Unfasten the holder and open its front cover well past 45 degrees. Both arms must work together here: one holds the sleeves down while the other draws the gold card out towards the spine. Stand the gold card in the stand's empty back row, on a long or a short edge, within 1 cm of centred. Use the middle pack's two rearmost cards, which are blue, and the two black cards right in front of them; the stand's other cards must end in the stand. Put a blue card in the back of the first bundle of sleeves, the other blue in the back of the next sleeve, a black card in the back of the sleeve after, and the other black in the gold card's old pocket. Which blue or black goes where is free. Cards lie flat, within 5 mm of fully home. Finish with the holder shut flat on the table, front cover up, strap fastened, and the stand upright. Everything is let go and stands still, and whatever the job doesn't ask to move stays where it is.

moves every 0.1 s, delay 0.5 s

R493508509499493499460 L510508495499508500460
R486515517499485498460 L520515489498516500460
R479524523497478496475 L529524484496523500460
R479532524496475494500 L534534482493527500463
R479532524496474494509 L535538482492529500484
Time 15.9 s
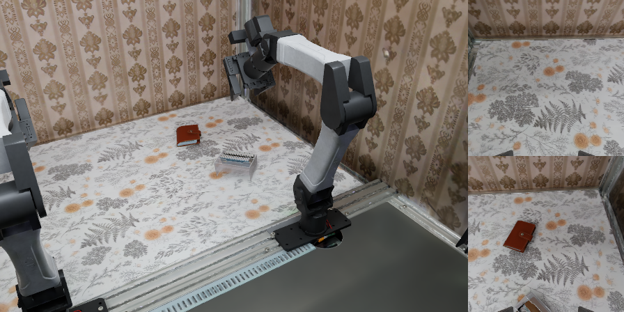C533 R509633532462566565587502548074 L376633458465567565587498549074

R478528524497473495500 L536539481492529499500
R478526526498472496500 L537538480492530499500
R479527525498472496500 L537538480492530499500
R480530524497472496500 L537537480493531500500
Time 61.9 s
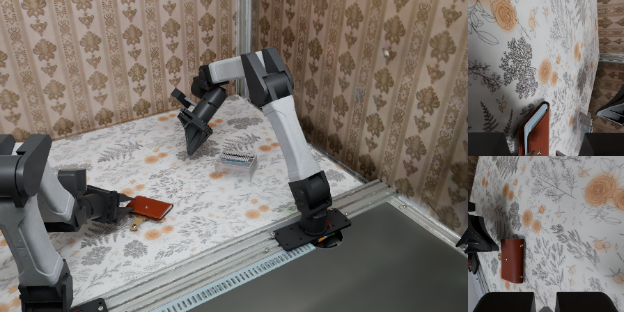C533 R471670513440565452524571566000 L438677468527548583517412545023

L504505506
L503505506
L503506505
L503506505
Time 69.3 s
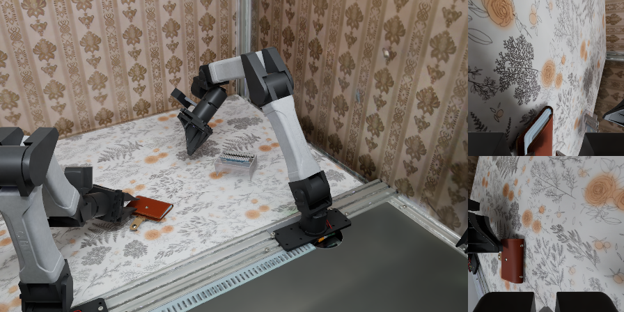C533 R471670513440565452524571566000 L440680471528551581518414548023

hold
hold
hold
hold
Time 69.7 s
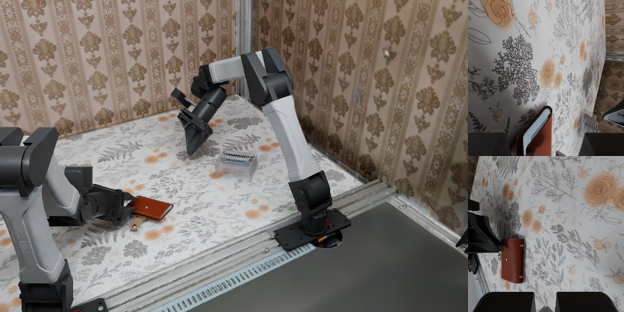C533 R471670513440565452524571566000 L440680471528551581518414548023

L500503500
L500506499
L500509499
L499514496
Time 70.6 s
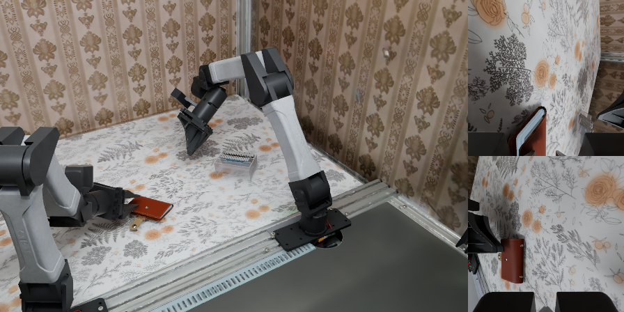C533 R471670513440565452524571566000 L440679472528549583516413546023

L501507499
L500507499
L500507499
L500507499
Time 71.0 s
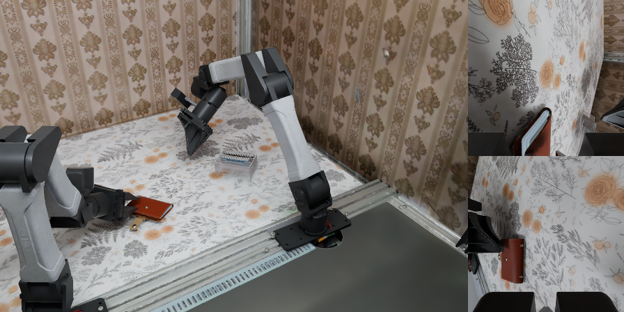C533 R471670513440565452524571566000 L440680472528550582516413547023

L500506499
L500505499
L500504499
L500504499
L500504498
L500503498
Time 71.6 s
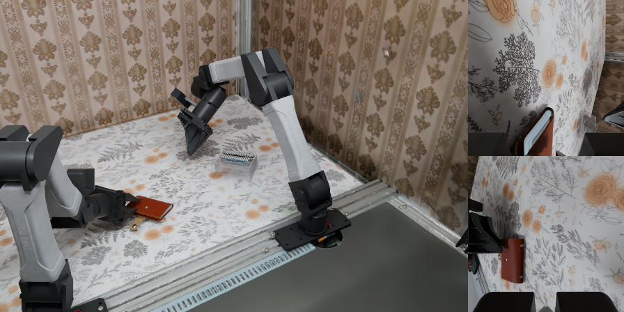C533 R471670513440565452524571566000 L441681472529550582516414548023

L500503498
L500503498
L500503498
L500503498
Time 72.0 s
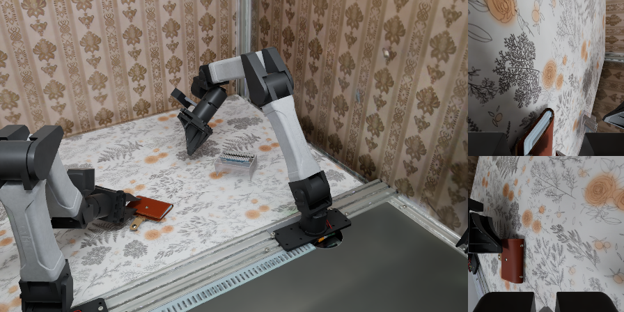C533 R471670513440565452524571566000 L441681472529550582516413547023

L500503498
L500503498
L499503496
L498503494
L497502491
L497502489
L497504489
L498506489
L498507489
L498509489
L498509490
L498509490
L498509490
L498509490
L498509490
L498509490497501501500
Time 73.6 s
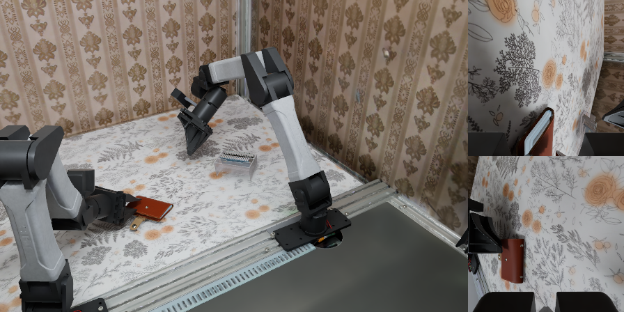C533 R471670513440565452524571566000 L441681472529549582516413546023

L498508491497501501500
L498508492497501501500
L498508493497500501500
L499507493
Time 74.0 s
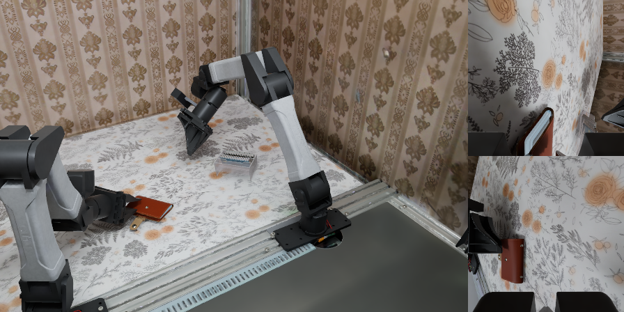C533 R471670513440565452524571566000 L441681472529549583516413546023

L499507493
L499507493
L499506494
L499507494
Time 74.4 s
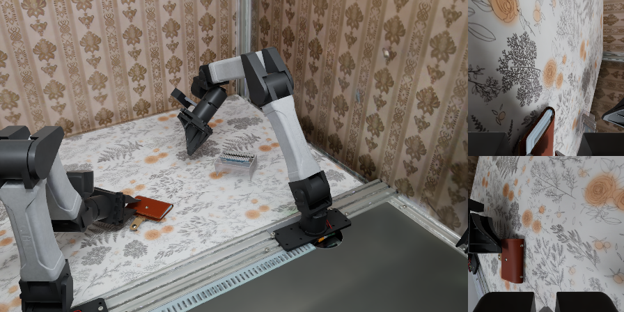C533 R471670513440565452524571566000 L440681472529548583515412546022

L499506494
L499507494
L499506494
L499507494
L499506494
L499506494
L499506494
L499506494
L499503495
L500501495497501501500
L500498496497501501500
L500496498497500502500
L499496499496500503500
L499496500495501503500
L499496500494501504500
L499496500494501505500
L499496501497500504500
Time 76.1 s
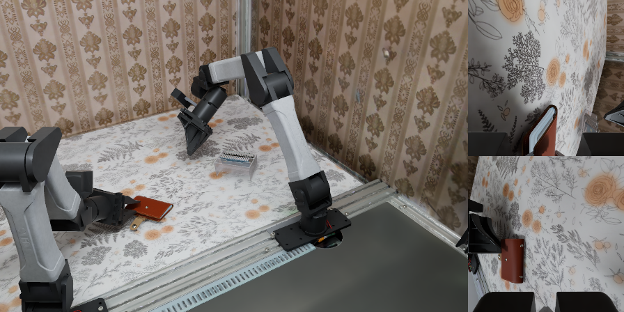C533 R471670513440565452524571566000 L440681470529551581515414549021

L498495503501500503500
L498497505502499503500
L498498505502499503500
L498500504
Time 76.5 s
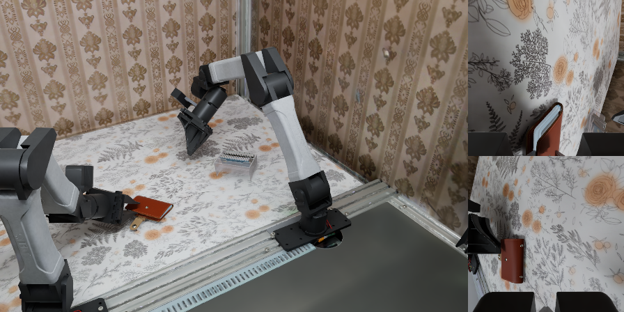C533 R471670513440565452524571566000 L440682469529559576517419556021

L498501504
L498502504
L498503504
L498505504
L498506504
L498506504
L497506504499499503500
L497506503499499503500
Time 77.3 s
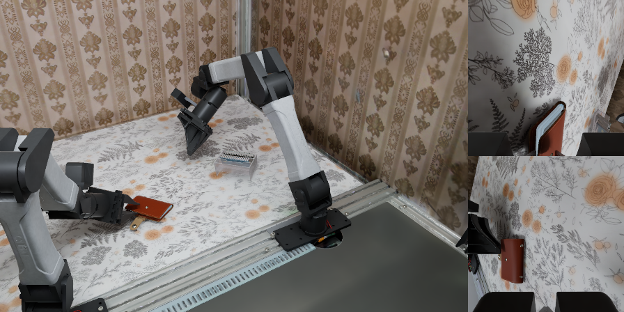C533 R471670513440565452524571566000 L440682468529561574518421558021

L497505504499499503500
L498505503499499503500
L498505503499499503500
L498505504499499503500
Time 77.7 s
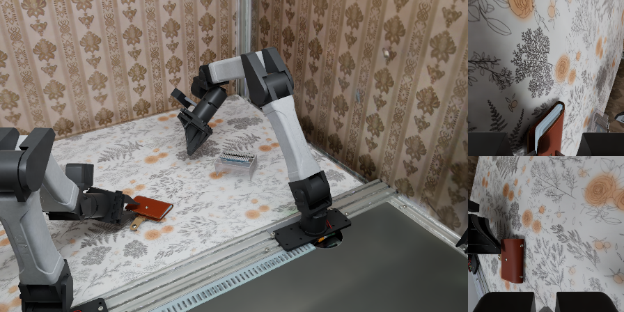C533 R471670513440565452524571566000 L440682468529559575518420557021

L497505504499499503500
L497505504499499503500
L497505504499499503500
L498505504499499503500
L498505503499499503500
L498505504499499503500
L497505504499499503500
L497505504499499503500
L498506505500499503500
L500506505
L500507506500498502500
L500508506500498502500
L500507506500498502500
L500507506500497503500
L500506506500497502500
L500505507500497502500
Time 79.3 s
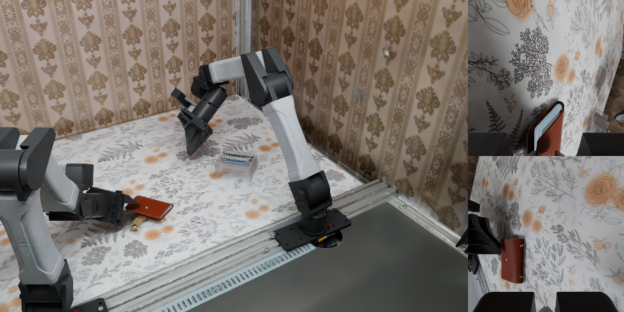C533 R471670513440565452524571566000 L440682469530559575518419556022

L499505506499497502500
L499505505499497502500
L499503505499497502500
L499500505499497502500
